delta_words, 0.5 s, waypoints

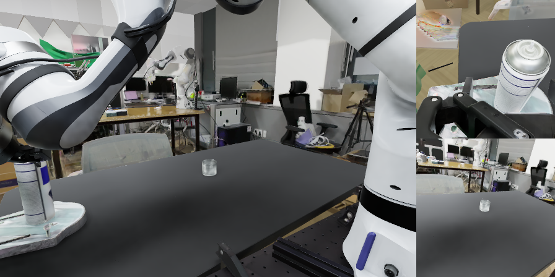R -425 175 452, -41 57 71, 87 2 49, 88. Camera 358, 0 24 97, 100 0 0

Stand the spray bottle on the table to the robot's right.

R right 19 up 4 near 1 cw 2 tipright 1 open 1
